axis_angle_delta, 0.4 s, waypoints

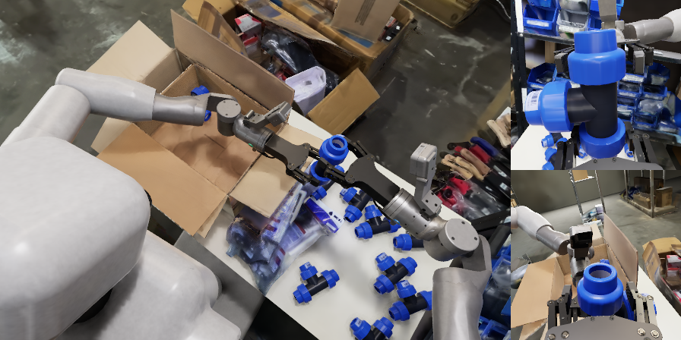R 407 -187 481, 25 97 -7, 95 -26 -18, 68. L 391 -181 396, -6 -100 4, -98 6 21, 55. Camera 108 -176 1058, 30 18 -94, 50 -86 0

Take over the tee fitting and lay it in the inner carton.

right position: -0.1 -0.4 0.3; rotation: 0.41 0.56 -0.72 0.2; gripper: 7.2
left position: 0.1 0.2 0.2; rotation: 0.77 -0.60 0.20 0.1; gripper: 1.4
